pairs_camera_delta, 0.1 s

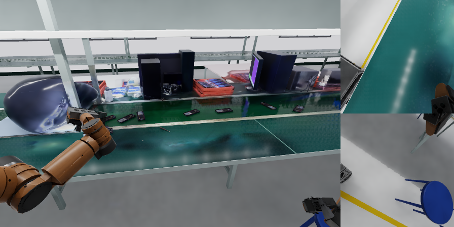R 558 336 581, 1 47 88, -100 -1 2, 150, tips -94 -46 167, -184 -206 116, -161 -231 111, -38 -91 42, -19 -109 35. L -460 107 900, -11 94 32, -94 -21 28, 77, tips -94 68 154, -122 148 153, -97 167 151, -37 90 43, -18 109 35. Base. Camera 600, -1 -89 -47

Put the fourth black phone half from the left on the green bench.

R: position x=+0 y=+0 z=+0 thumb thumb_x=+0 thumb_y=+0 thumb_z=+0 index index_x=+0 index_y=+0 index_z=+0 middle middle_x=+0 middle_y=+0 middle_z=+1 little little_x=+0 little_y=+0 little_z=+0 | L: position x=+0 y=+0 z=+0 rotation rx=+0.0 ry=+0.1 rz=+0.0 grip=-1 thumb thumb_x=+0 thumb_y=+0 thumb_z=+0 index index_x=-1 index_y=+1 index_z=+0 middle middle_x=-1 middle_y=+1 middle_z=+0 ring ring_x=+0 ring_y=+0 ring_z=+0 little little_x=+0 little_y=+0 little_z=+0 | base forward=+7 left=-1 turn_left=-0.8
